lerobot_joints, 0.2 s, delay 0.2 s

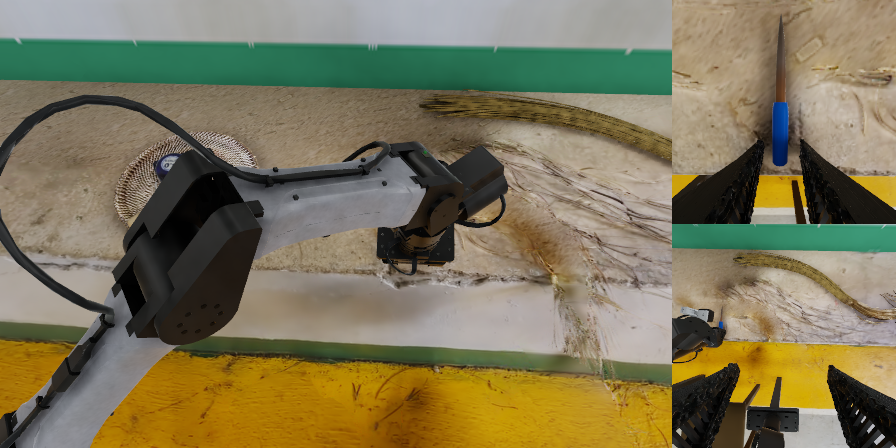R joints -13 76 100 -84 -7 -12, 276 -358 320, 49 2 -87, 1 -100 -1, 94. L joints -54 141 118 -54 -16 -53, 344 -78 14, 34 1 -94, 0 -100 -1, 39. Camera -46 -13 622, 58 7 -81, 7 -100 -3
{"right_j1.pos": -13.2, "right_j2.pos": 76.4, "right_j3.pos": 99.6, "right_j4.pos": -84.2, "right_j5.pos": -7.1, "right_j6.pos": -11.6, "right_grip.pos": 100, "left_j1.pos": -54.4, "left_j2.pos": 141.3, "left_j3.pos": 117.6, "left_j4.pos": -54.4, "left_j5.pos": -16.4, "left_j6.pos": -53.1, "left_grip.pos": 42}

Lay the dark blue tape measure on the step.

{"right_j1.pos": -13.2, "right_j2.pos": 76.4, "right_j3.pos": 99.6, "right_j4.pos": -84.2, "right_j5.pos": -7.1, "right_j6.pos": -11.6, "right_grip.pos": 100, "left_j1.pos": -51.3, "left_j2.pos": 123.1, "left_j3.pos": 107.0, "left_j4.pos": -52.9, "left_j5.pos": -17.3, "left_j6.pos": -51.2, "left_grip.pos": 44}
